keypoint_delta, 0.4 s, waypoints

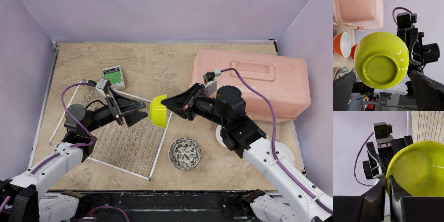R -6 558 232, -81 26 53, 21 97 -15, 4. L -86 604 227, 88 2 47, 1 -100 1, 83. Camera 847, -1 94 34, 100 1 0

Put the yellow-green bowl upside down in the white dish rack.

R500500500501504499499496501 L518503497497508509495499505
